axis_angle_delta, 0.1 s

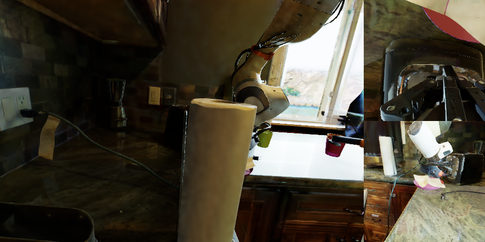R 599 10 57, 69 22 -69, -29 96 0, 0. Camera 97 552 309, 77 -59 -22, -59 -80 8

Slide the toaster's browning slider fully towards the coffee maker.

position: -4.3 -0.9 4.0; rotation: -0.15 0.49 -0.86 1.2; gripper: 0.0
